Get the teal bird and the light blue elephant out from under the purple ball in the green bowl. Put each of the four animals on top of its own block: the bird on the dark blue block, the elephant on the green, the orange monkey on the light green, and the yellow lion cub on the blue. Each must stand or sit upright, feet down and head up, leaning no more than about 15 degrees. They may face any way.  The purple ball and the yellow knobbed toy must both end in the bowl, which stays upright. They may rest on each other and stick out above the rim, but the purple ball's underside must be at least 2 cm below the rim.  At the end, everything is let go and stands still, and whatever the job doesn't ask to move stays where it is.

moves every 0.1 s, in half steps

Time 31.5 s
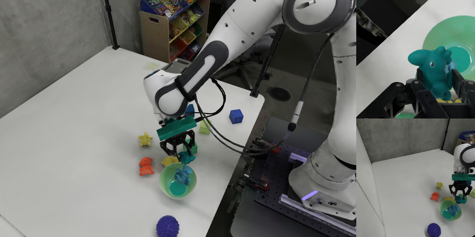C549 R507688361535585460408522466044e574553375

R480518578475450486490
R478518577478448486490
R478516577478448486490
R478516577478448486490
R478516577477448485490
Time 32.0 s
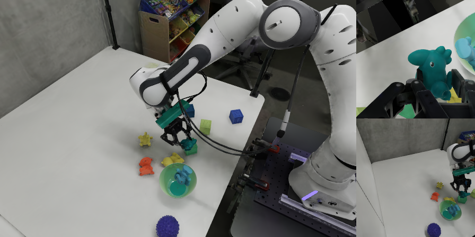C549 R510688377556575465426527438044e566566380

R480518578477450485490
R481518581477450485490
R481520581478450483490
R481520581478450483490
R482520579478450483490
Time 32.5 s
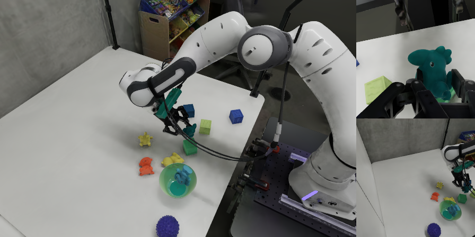C549 R512687394574563478452527416044e557581379

R480520578477450485490
R483520577477450485490
R484520578475450484490
R486518577476450482490
R486518577476450482490
